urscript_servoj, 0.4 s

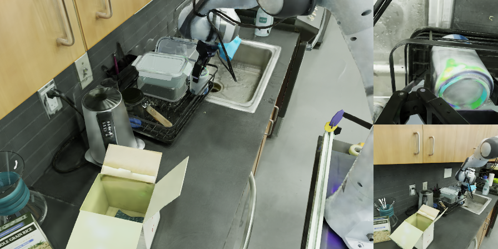R joints -16 42 -23 -102 40 147 -65, 552 -413 114, 20 -1 -98, 2 100 0, 72. Camera 241 528 801, 26 -67 -69, -93 -36 0
servoj([-0.2875, 0.7281, -0.4096, -1.7769, 0.6930, 2.5653, -1.1311])
rq_move(49)

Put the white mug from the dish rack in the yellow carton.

servoj([-0.2889, 0.7273, -0.4099, -1.7715, 0.6841, 2.5504, -1.1305])
rq_move(163)
